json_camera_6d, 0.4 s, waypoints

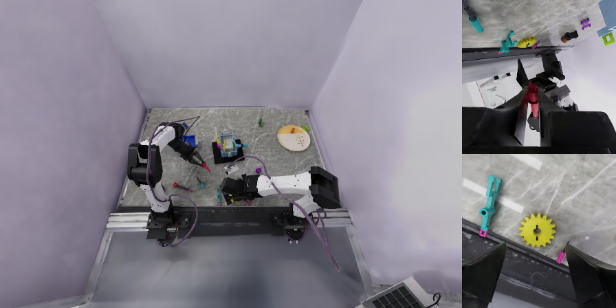R 25 202 902, -25 9 96, 89 -37 26, 86. L -144 48 903, 65 57 50, 62 -78 9, 13. Camera 937, 2 -53 -85
{"right": {"position": [0.025, 0.202, 0.902], "rotation": [-0.385, -0.923, -0.007, 0.889, -0.373, 0.264], "gripper": 0.086}, "left": {"position": [-0.144, 0.048, 0.903], "rotation": [-0.437, -0.252, 0.863, 0.622, -0.778, 0.088], "gripper": 0.013}}

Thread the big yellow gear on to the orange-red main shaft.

{"right": {"position": [0.025, 0.202, 0.902], "rotation": [-0.386, -0.923, -0.006, 0.890, -0.374, 0.260], "gripper": 0.086}, "left": {"position": [-0.127, 0.042, 0.889], "rotation": [-0.475, -0.111, 0.873, 0.484, -0.862, 0.154], "gripper": 0.000}}
